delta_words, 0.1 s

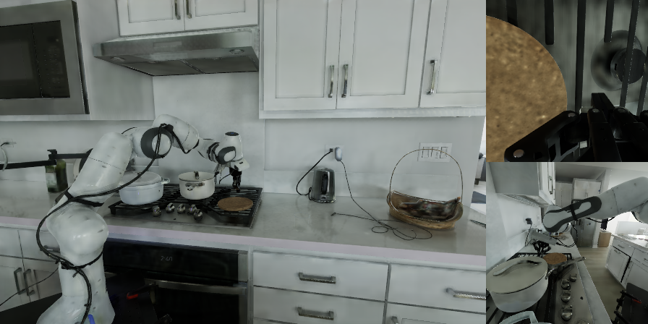R -31 385 1288, 6 94 34, 17 -35 92, 0. Camera 473, 0 17 98, 100 1 0

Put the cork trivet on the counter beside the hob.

R right 3 down 1 away 2 tipaway 0
